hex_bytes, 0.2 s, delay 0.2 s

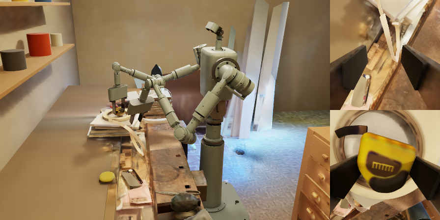R -330 715 1954, -1 100 0, 63 1 78, 74. L -183 679 1673, -30 87 39, 81 1 59, 54. Camera 970, 0 34 94, 100 0 0

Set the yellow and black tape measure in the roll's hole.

7EE80784F800800800A06800800800800800800639
